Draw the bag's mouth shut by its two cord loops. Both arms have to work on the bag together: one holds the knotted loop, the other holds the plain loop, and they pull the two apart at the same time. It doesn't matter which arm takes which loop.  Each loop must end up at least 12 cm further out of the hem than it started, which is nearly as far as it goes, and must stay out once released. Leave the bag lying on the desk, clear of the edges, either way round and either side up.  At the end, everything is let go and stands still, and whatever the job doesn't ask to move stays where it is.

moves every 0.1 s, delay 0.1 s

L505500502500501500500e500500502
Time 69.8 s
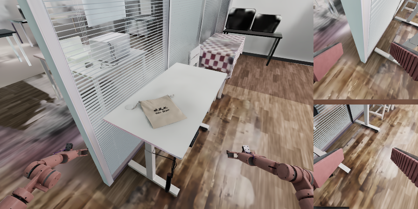C537 R611689383498569573600502502081e615631257 L389686384499567574600499502081e385630257 E500537

R500498502 L516503505499505500500e500500509
R500498502 L534503512498510500500e500499518
L550501517497515500500e501498528
L562498519497520500500e501496535
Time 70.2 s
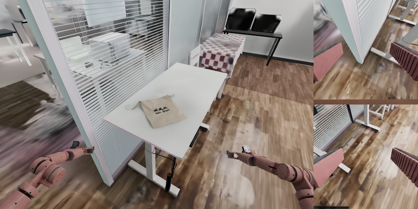C537 R611689383498569572600502502081e615631257 L400686388508568573600498491081e385630263 E500537

L570495519498523501500e501492541
L575492516498525502500e502489545
L576489512498528504500e502484550
L572485508499530506500e503479552
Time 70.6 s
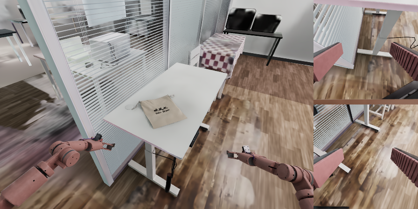C537 R611689383498569572600502502081e615631257 L432684395532571562589500455081e385626281 E500537

L565483503500531507500e504474551
L555481500500530508500e504469550
L542480499501528509500e504465547
L533478498502527509500e504462544
